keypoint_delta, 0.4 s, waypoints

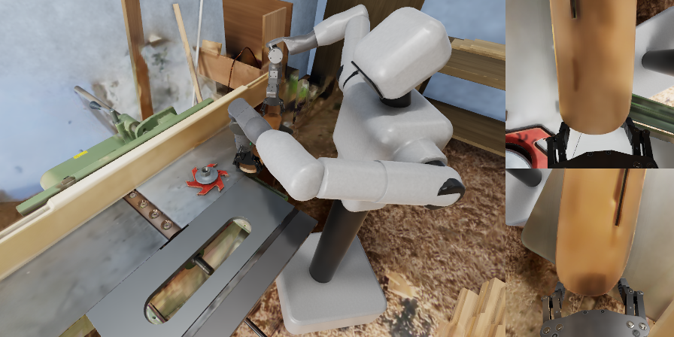R 91 716 1041, -3 96 -28, -99 0 11, 72. L -19 718 693, 5 98 19, 96 1 -29, 72. Camera 758, 0 72 69, 100 0 0

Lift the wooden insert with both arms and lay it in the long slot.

R485492449485498497514497492 L488489463487500501516500496
